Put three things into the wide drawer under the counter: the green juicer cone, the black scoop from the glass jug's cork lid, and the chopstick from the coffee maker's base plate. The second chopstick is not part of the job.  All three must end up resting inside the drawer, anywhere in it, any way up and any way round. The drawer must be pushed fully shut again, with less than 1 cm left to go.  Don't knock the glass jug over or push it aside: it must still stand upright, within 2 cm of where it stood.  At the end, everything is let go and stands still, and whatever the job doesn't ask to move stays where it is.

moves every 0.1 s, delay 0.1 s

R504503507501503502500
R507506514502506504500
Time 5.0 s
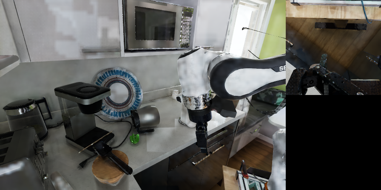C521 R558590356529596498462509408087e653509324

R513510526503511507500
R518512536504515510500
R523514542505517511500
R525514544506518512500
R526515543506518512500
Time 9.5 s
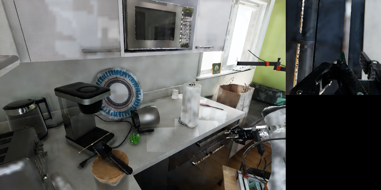C521 R645653454422543545472411536031e701547336

R507507515502501506500
R505505512502501505500
R504505511502500504500e507516505
R503505511502500503500
R503507511502500503500
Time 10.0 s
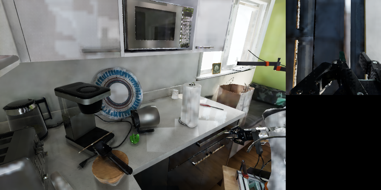C521 R647655457421539547476410536031e704552338

R503508511502500503500
R503507508
R502505506
R502503504
R501502503
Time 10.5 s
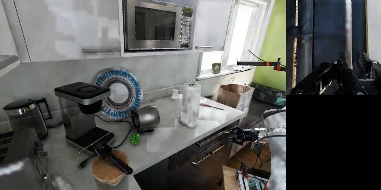C521 R647656459421538548479409536031e705555339

R501502503
R501502502
R501502502
hold
hold
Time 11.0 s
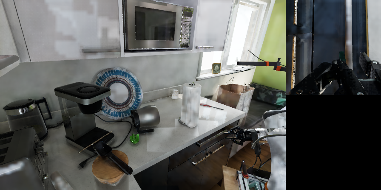C521 R647657460420536548479409535031e705556340

hold
hold
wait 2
R495502502
R490503505
R484506508
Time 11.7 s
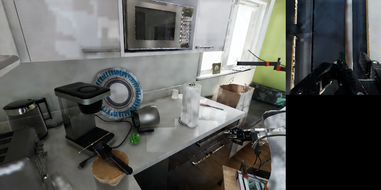C521 R647657460420536547479408534031e706557341

R481508511
R482510513
R488508510
R491508510
R495507509
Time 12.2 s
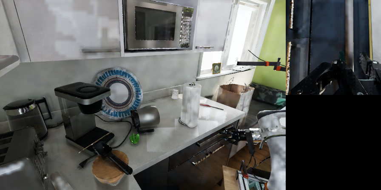C521 R640659462419536546478408534031e706560344

R495506509
R495506508
R495506509
R494506509
R495506508
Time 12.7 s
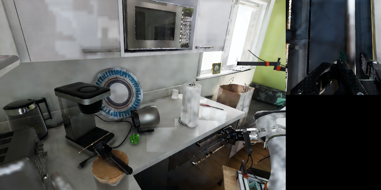C521 R637660464419536546479408534031e707562346

R497505507
R500504505
R502503505
R502502504500503499500
R502502504
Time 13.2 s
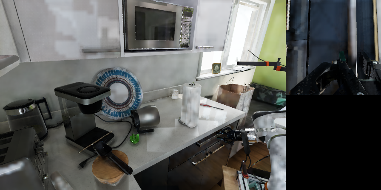C521 R636661465419536546479408534031e707563348

R501501503
R500500502
hold
hold
R499498500
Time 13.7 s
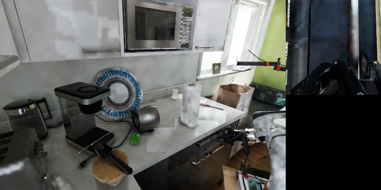C521 R637662466420537548479409535031e707563348

R499498499
R499498499
R499498499
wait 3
R501499499500500500468
R501500499500500500468
R501500499500500500471
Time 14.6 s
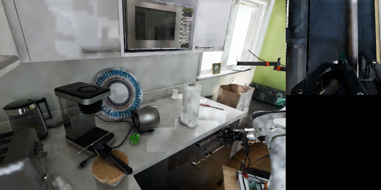C521 R636661466420536548479409534019e707563348

R501500499500500500481
R501501498499500500484
R501501498499500500484
R501501498499500500484
R501501498
R501501498
R501501498
R501501498
R505501493
R509501487
R515501477
R521501467
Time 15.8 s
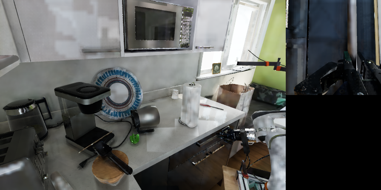C521 R637661465420536548479409535016e707562346

R526501459
R529501455
R530501453
R530501454
R529501455
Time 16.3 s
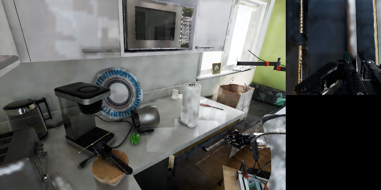C521 R645661452420536549481408535016e706558336

R528501456500498498490
R528501457500498498490
R527500457500497498490
R526500459500497498490
R524500463500497498490e489487475
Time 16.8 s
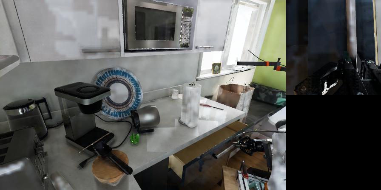C521 R654661438421536549481408535016e703552325

R521500468500497498490e490489479
R518500473500497498490
R514500478500497498490
R512500482500497498490
R511500484501497498490
